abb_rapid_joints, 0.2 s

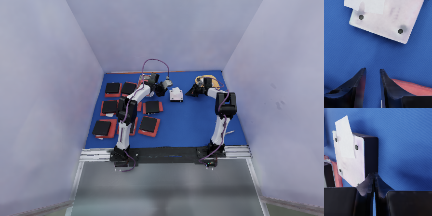R joints -1 124 80 -7 -43 28, 484 -190 43, 47 68 -56, 0 -64 -77, 0. L joints -26 126 103 -29 27 38, 467 15 83, 29 -64 -71, -94 -33 -8, 20. Camera -140 45 955, 47 -1 -88, -4 -100 0
T_ROB_R: MoveAbsJ [-1.4,124.2,80.2,-6.6,-43.4,27.6], vmax, fine, tool0;
T_ROB_R: g_MoveTo 0.0;
T_ROB_L: MoveAbsJ [-25.7,126.2,102.7,-28.8,27.0,37.7], vmax, fine, tool0;
T_ROB_L: g_MoveTo 20.1;

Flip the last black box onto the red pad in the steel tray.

T_ROB_R: MoveAbsJ [-1.7,124.4,79.1,-5.4,-42.8,28.9], vmax, fine, tool0;
T_ROB_L: MoveAbsJ [-25.3,131.6,105.2,-22.9,35.3,33.6], vmax, fine, tool0;
T_ROB_L: g_MoveTo 12.1;
